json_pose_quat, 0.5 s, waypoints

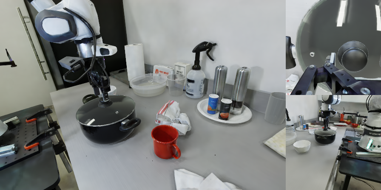R 407 -154 162, -2 0 -100, -8 100 0, 75. Camera 248 -681 409, 51 74 -44, 80 -60 -9
{"arm": {"position": [0.407, -0.154, 0.162], "rotation": [0.008, 0.038, -0.999, 0.000], "gripper": 0.075}}

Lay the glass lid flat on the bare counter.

{"arm": {"position": [0.413, -0.154, 0.153], "rotation": [0.003, 0.046, -0.999, 0.000], "gripper": 0.032}}
